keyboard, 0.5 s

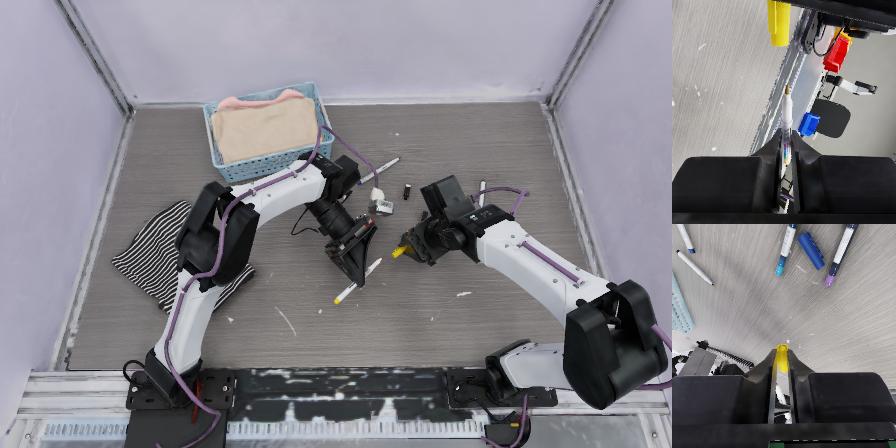R 129 843 422, -19 89 42, 53 45 -72, 12. L 31 836 349, 61 51 -61, 37 -86 -35, 9. Camera 949, -2 87 49, 100 2 0

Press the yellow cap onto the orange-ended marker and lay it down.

R> a5 s5 x12 L> x9
